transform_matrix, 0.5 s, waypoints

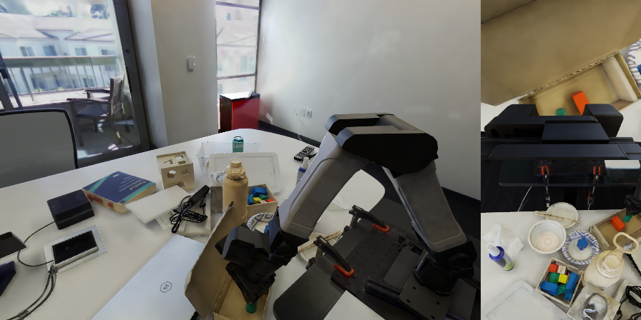R 281 251 54, 43 3 -90, 8 -100 0, 27. Camera 45 524 637, 65 -60 -47, -67 -74 3
matrix: 0.901 0.082 0.425 0.281 0.075 -0.997 0.034 0.251 0.427 0.001 -0.904 0.054; gripper: 0.027

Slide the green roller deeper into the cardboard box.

matrix: 0.902 0.090 0.423 0.278 0.085 -0.996 0.029 0.248 0.424 0.010 -0.906 0.055; gripper: 0.021
